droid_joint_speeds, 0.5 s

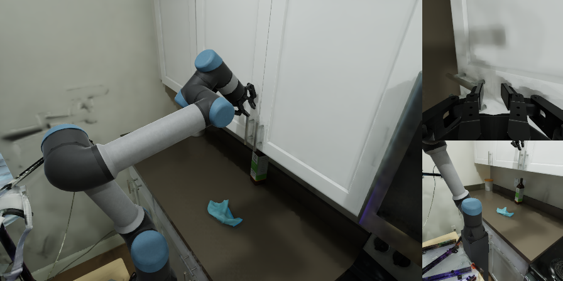R joints -185 -109 96 -120 -87 -90, 496 102 615, 67 -1 -74, 74 -7 67, 28. Camera -162 -565 1054, 50 69 -53, 81 -58 0

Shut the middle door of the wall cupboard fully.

[-0.01, -0.11, 0.06, 0.05, 0.00, 0.00, 0.67]
